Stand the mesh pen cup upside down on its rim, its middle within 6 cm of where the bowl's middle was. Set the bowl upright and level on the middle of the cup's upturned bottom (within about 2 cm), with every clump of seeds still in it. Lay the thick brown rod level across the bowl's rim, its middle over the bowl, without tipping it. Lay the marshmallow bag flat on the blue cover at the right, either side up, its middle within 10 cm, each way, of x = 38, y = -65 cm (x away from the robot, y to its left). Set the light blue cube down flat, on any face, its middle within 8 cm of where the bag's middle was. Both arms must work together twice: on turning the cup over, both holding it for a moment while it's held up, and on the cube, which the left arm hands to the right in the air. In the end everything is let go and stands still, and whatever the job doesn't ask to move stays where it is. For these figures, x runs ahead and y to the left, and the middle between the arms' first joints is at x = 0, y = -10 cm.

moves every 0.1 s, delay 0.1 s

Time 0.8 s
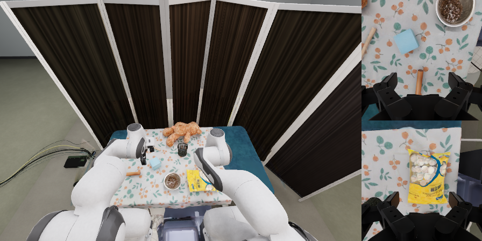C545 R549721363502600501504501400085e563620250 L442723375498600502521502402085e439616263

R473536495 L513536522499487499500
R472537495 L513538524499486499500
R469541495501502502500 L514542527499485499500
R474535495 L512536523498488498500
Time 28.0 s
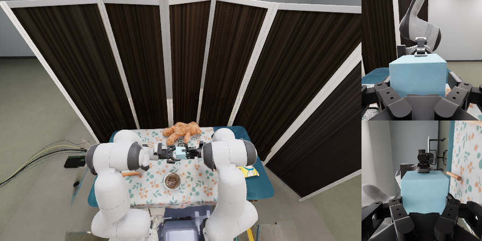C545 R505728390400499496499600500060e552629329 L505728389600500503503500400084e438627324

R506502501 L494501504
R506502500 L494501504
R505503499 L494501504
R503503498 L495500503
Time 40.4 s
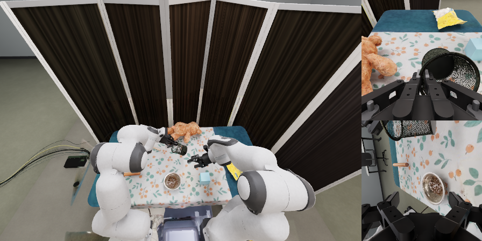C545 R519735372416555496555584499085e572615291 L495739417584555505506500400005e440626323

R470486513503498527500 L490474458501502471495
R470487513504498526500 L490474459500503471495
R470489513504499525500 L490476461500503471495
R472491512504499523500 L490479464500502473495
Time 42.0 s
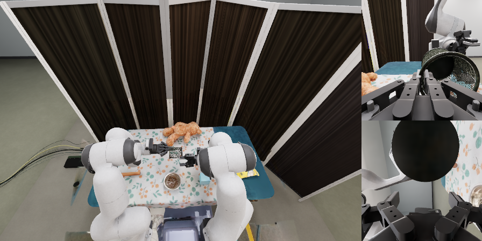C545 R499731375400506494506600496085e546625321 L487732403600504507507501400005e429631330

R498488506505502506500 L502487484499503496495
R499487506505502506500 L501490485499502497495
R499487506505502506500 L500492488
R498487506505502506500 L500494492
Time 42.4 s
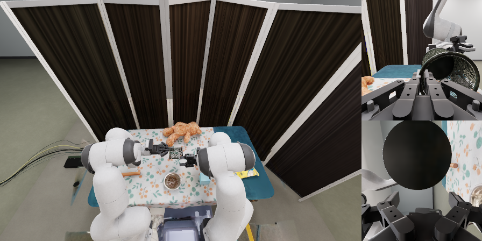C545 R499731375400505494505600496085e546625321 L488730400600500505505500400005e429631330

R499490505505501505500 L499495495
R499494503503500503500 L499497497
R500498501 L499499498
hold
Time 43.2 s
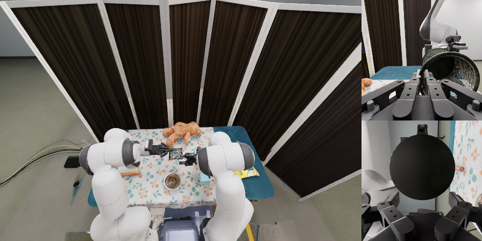C545 R499728377400500495500600500085e546626323 L488728398600500505505501400005e429630328

L500502502
L500502502
L501502502
L501502502
R500499507 L501502502
R500499515 L501502502
R500499523 L501502502
R500500529 L501502502
R500501530 L501502502
R499502530 L501501501
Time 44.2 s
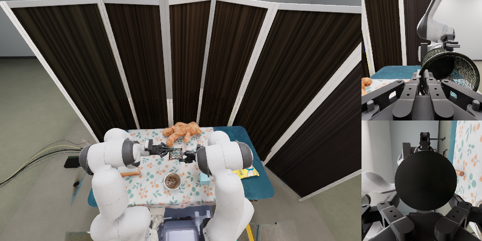C545 R499728383400500495500600502085e545628325 L488728398600500505505500400005e429630328

R499502524
R499501520
R499500513
R500500508
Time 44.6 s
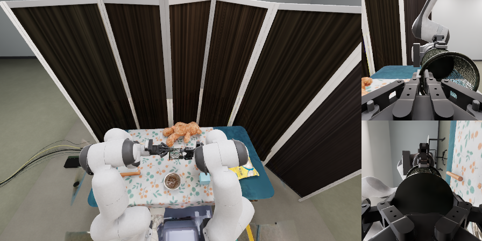C545 R498728389400500495500600502085e543630328 L488729398600500505505500400005e429630328

R500499505
R500499503
R500498503497501500460
R500498503497501500460
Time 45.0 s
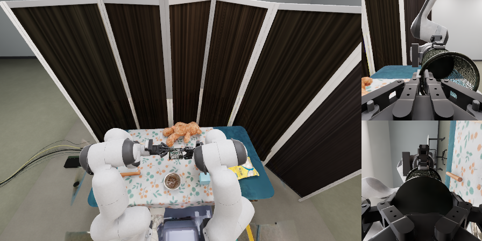C545 R498729390400500495500600502084e543631328 L488729399600500505505500400005e429630328

R500499502498501500460
R501499502498501500460
R501499502499501500460
R501499502
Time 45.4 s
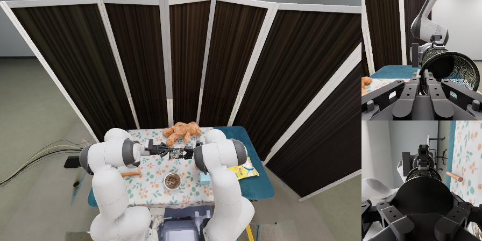C545 R498728390400500495500600501082e543631328 L488729399600500505505500400005e429630328

R501499502
hold
hold
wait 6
L500500499500500500535
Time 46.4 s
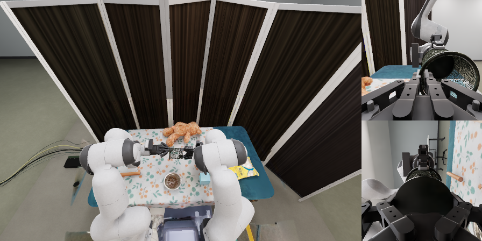C545 R498728390400500495500600500082e543631328 L488729399600500505505500400005e429630328

L500500499500500500535
L500500499500500500533
R499501497 L499500499500500500524
R496501494 L498500500500500500515
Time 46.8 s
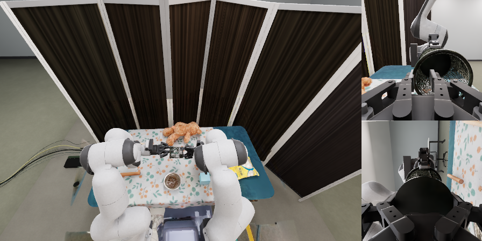C545 R499728392400499498499600499082e543631329 L488729399600500504504500400030e429630328

R495501494 L498500500500500500506
R495501494 L498500500
R496501494 L498500500
R497501495
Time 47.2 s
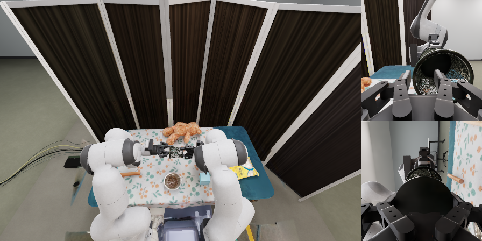C545 R499728392400499497499600499082e543631329 L488729399600500504504500400041e429630328

R499501496
R500501497
R501501498
hold
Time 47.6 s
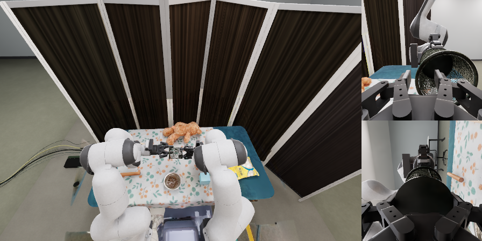C545 R498728391400500496500600499082e543631328 L488729399600500504504500400041e429630328

R515500497 L486499500
R528500495 L473499500
R532501493500500493490 L461501496498498501500
R530501492500501487490 L454503492496497501500
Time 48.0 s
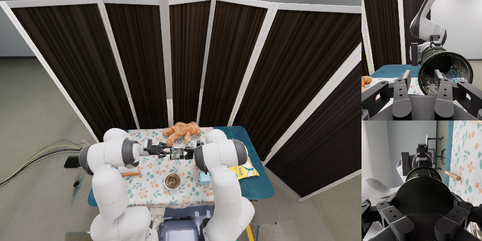C545 R501729390400502494502600500082e544630328 L484729398600501504504500400041e428630328

R520499492500501487490 L463502492496497501500
R512497488500502483490 L475503487490495504500
R508497484498502480490 L486504483484493507500
R508499480497502477490 L493506477479491510500
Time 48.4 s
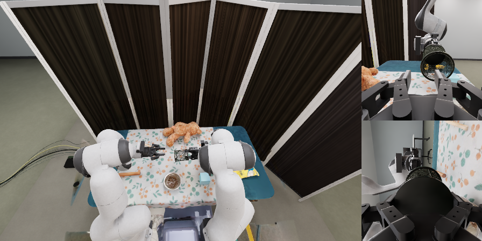C545 R509732388402519494519598504082e549625322 L472731395600503508508496400041e425629326

R509496477497502476490 L495507474477489512500
R510495476498503476490 L496508471477487514500
R510495475498504476490 L496508470476486514500
R510495474498504476490 L496508470476486514500
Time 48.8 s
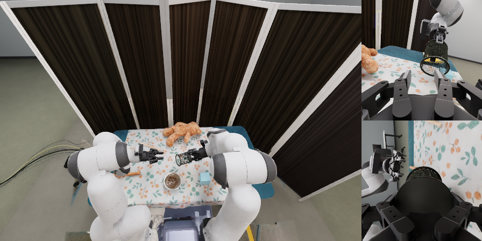C545 R513735384412547494547588505082e558618307 L470735388598514514517477404041e426625319

R509496473498504477490 L496507471476485514500
R508497474499504476490 L496507473476484513500
R508498474499504476490 L496507473476484513500
R510500474499504475490 L495507473477484513500
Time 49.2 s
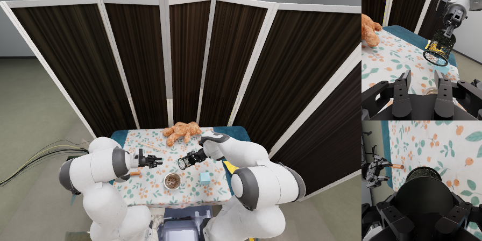C545 R517736377431572495572569507082e572615290 L468740378593532520533457416041e429618306

R513502475499504475490 L495508473477484513500
R515504475499505475490 L495508473477484513500
R516506475499505474490 L496508473477484513500
R517507474499505474490 L496509473477485514500
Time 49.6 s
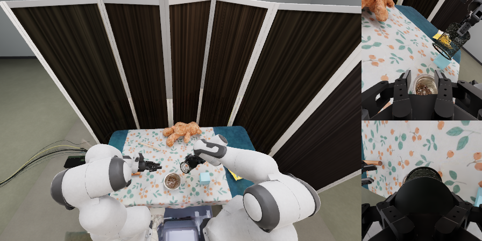C545 R520736372450587497586550508082e576615280 L466744371586545522546445430041e432615295

R517508474499505473490 L496509473477485514500
R518509475499506473490 L497510474477486514500
R519509475499506473490 L497512476477486514500
R517509478498506476490 L499514479477486514500
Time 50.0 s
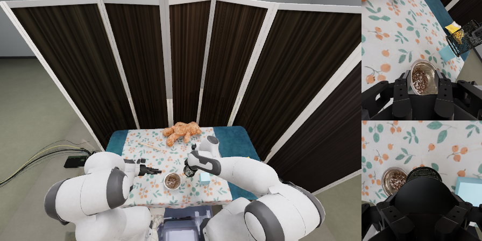C545 R524738367476597500597524509082e573615272 L465748363578559521561438451041e436614285

R516509479498506480490 L500516481478486514500
R515507482496506485490 L502518484478486514500
R514506484496505489490 L503519487478486514500
R513505487496505492490 L502513492484489511500
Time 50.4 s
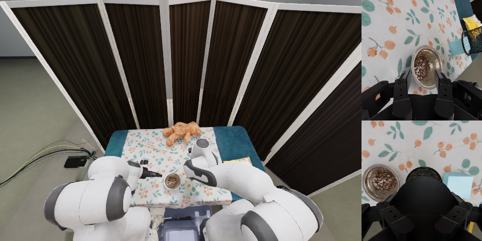C545 R526739363494600503599506509082e570615268 L465753357568571514572436473041e438614281

R511504489496505495490 L503512496486491510500
R510504489496505496490 L502513498488491509500
R509503490495505497490 L503514499488492509500
R508503490495505497490 L503514500489493508500
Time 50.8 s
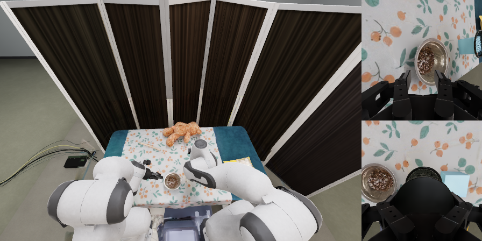C545 R527739363498600503600502509082e569615268 L466757355561579509579440489041e440614281

R508503490495505497490 L504513502490494507500
R506502493497504498490 L504512505491494506500
R504501496498502499490 L505511507492494506500
R502500498 L505510508493494506500
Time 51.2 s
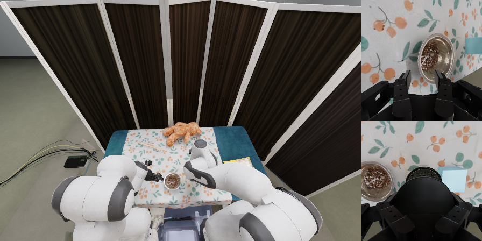C545 R529740361500600500600500505082e568615267 L466760353558581504581442497041e440614284

L505509508494495505500
L504507508495496504500
L503505508497497504500
L502504508498497503500
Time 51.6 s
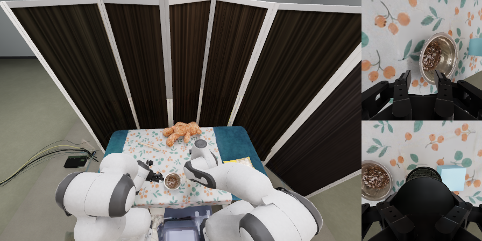C545 R530740360500600499600500504082e568615267 L467762353556583502583443501041e440614286

L502503508499498503500
L502502508499498503500
L503502507499498503500
L502501505
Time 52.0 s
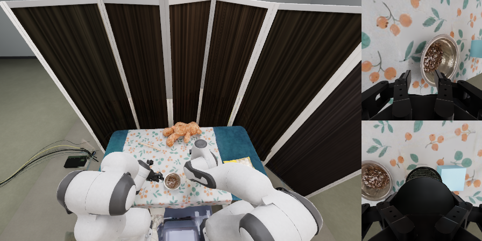C545 R530740360500600499600500504082e568615267 L467762354555583502583445502041e440614287

L501501502
hold
hold
hold
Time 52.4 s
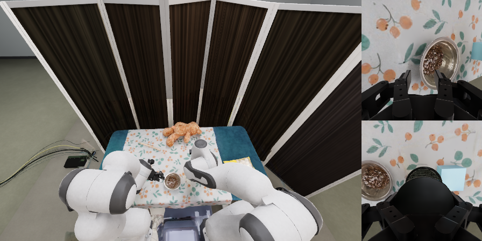C545 R530740360500600499600500504082e568615267 L468762355554584502584446503041e441614289

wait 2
L504508500
L508516501
L514525501
L519532502
L520532502
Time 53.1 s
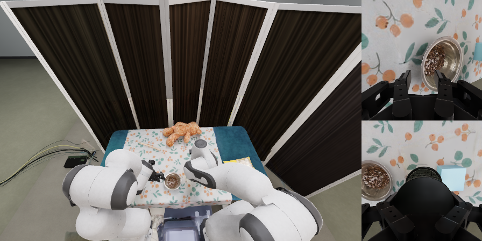C545 R530740360500600499600500504082e568615267 L470767355553585502585447505041e441615294

L518530503
L514523504
L511518505
L507511505
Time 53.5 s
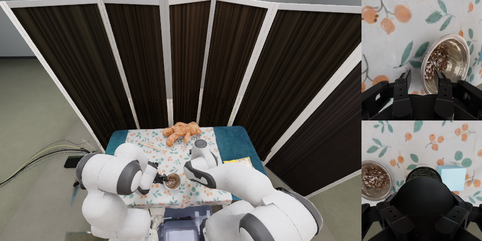C545 R530740360500600499600500504082e568615267 L474774354553585500585447505041e442618304

L504506505
L503503504502501499460
L502501504503500499460
L502501504503500499463
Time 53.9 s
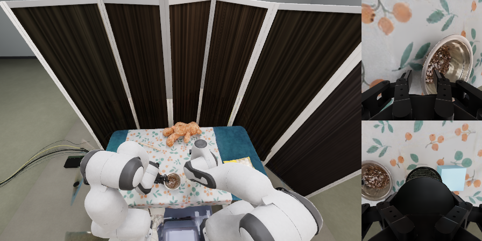C545 R529740360500600499600500504082e568615267 L475775355553585500585447505033e443619307

L502501503503501499473
L502501502502501499482
L501501502501501499491
L500501501500500499491
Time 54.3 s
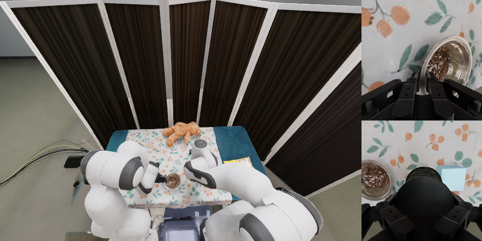C545 R529740360500600499600500505082e568615267 L475775355554584502584446504009e443619308

L500501501500500500492
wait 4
L497489500
L494478500
L480462500
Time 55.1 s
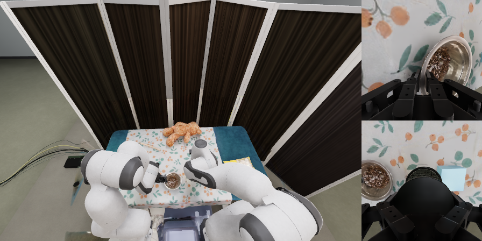C545 R530740360500600499600500505082e568615267 L475775356554584502584446503009e442618307

L466447499
L456445495
L451449489500497498492
L451458483499497498492
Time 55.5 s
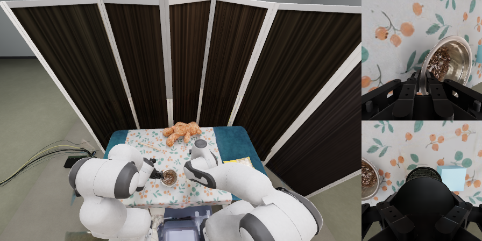C545 R529740360500600499600500505082e568615267 L465764360553585502585447501009e440615296

L453464480
L455468481
L457470482
L459471483
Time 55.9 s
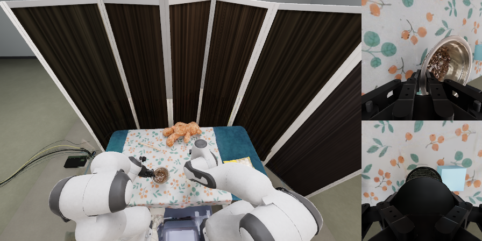C545 R529740360500600499600500505082e568615267 L450757358554584503584446501009e438614284

L463473484
L469476485
L475478487
L485482488497499500492
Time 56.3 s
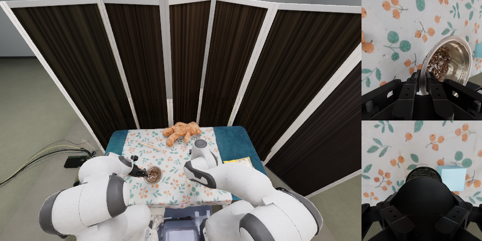C545 R529740360500600499600500505082e568615267 L440752357554584504584446501009e437614279

L488484488497499500492
L490486488497499500492
L490486488497499500492
L490486488496499500492
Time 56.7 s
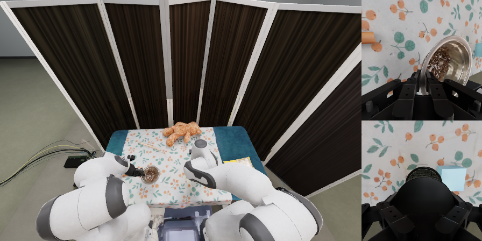C545 R529740360500600499600500505082e568615267 L436750357554584504584446501009e437614277

L491486489496499500492
L491487489496499500492
L491487489497499500492
L492488488497498500492
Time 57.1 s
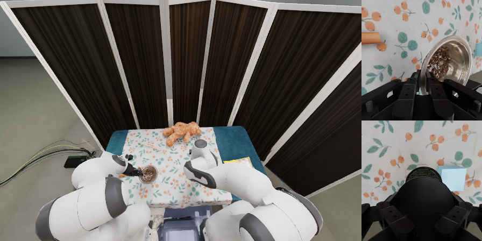C545 R529740360500600500600500505082e568615267 L433749357554584504584446501009e437614276

L495489488497498500492
L498490487496499500492
L500490487496499499492
L500491488496499500492
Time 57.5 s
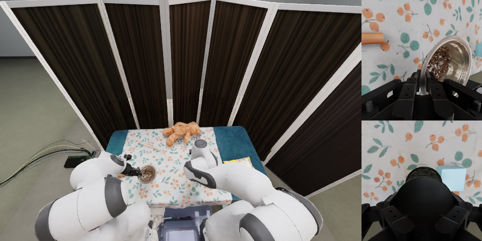C545 R529740360500600500600500505082e568615267 L432748356554584504584446501009e437614276

L500491490
L500494493
L501497495
L501500496
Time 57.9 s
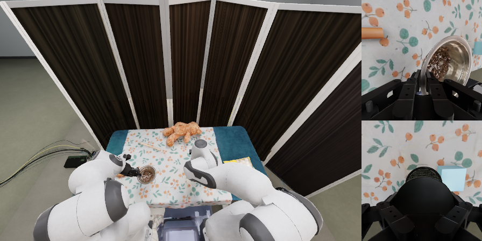C545 R529740360500600500600500505082e568615267 L431745355554584502584446503009e438614273

L501503496
L501503498
L500502499
L499502501
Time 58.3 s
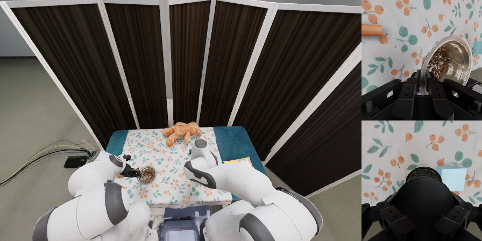C545 R529740360500600500600500505082e568615267 L432745353554584501584446504009e439614272

L499501502
L499501502
L499501502
L499501502
L499501502
L499501502
L499501502
L499501502
L499501502
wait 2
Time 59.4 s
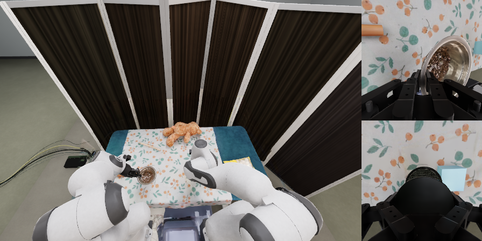C545 R529740360500600500600500505082e568615267 L432746353554584502584446504009e439614272

hold
R486504499
R473508498
R460512497
R453515497
R450516499499502498490
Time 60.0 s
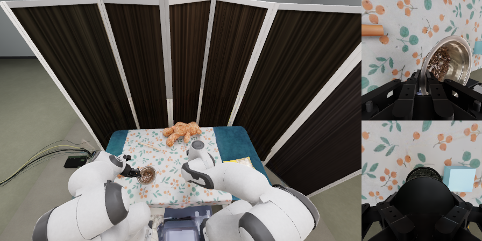C545 R523741359498600500600502507082e567615270 L432746353554584502584446504009e439614272

R460513501499503498490
R460513502499503498490
R459514502499503499490
R453515501499503499490
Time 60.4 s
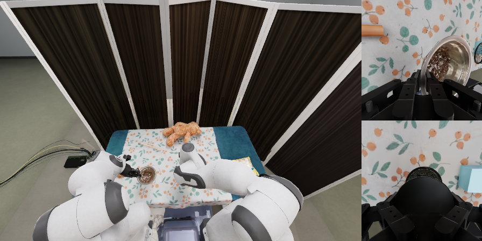C545 R511745358499600500600501507082e563614277 L432746354554584502584446504009e439614272

R460513500499503499490
R459516500499503499490
R458518500499503499490
R457520500499503499490
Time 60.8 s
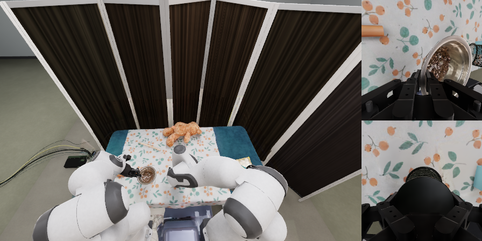C545 R499748357499600500600501507082e557614284 L431746354554584502584446504009e439614272

R463527500499503499490
R471534501499503499490
R482538502
R490540503
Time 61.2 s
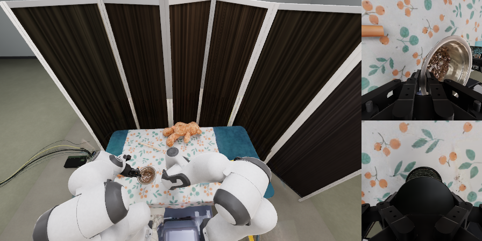C545 R490755356498600500600502506082e550615292 L431746354554584502584446504009e439614272

R494534503
R496527503
R496516504
R497508505
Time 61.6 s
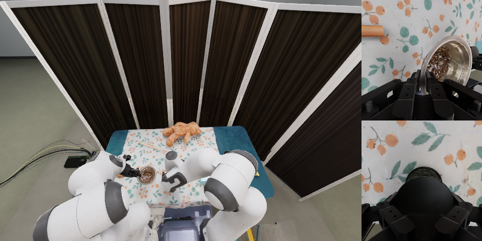C545 R488765355499600498600501505082e545617300 L431746354554584502584446504009e439614272

R498503505501501499514
R499501505
R499501504
R500502503
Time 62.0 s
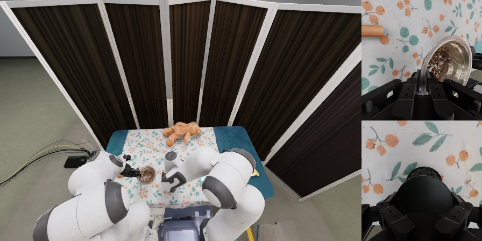C545 R488765356499600499600501505085e544618301 L432746354554584502584446504009e439614272

R500502502
R500503500
R500502499
hold
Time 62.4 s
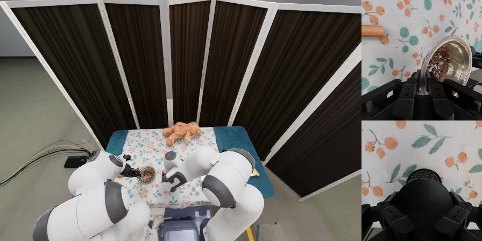C545 R488765357500600500600500504085e544618302 L432746354554584502584446504009e439614272

hold
hold
R500488505
R500476511
